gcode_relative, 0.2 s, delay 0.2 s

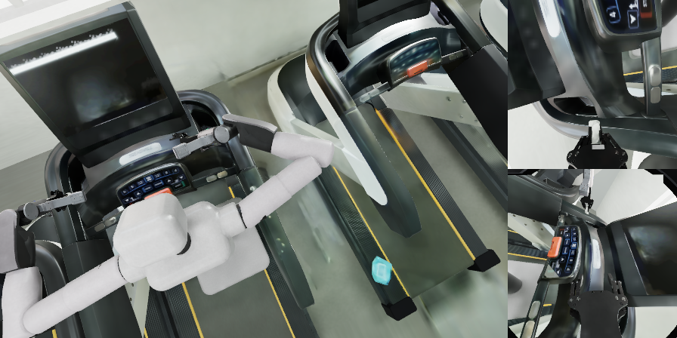R 368 -62 1073, 32 77 -55, 88 -3 48, 62. L 400 468 950, 39 0 -92, -91 15 -39, 15. Camera -75 -204 2041, 23 -10 -97, -41 -91 0

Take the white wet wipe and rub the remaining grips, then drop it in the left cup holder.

T1 G91 G1 X0.0 Y0.0 Z0.0 A0.0 B0.0 C0.0 S62.3
T2 G91 G1 X30.4 Y-6.4 Z-28.5 A0.0 B-0.6 C-0.6 S0.0
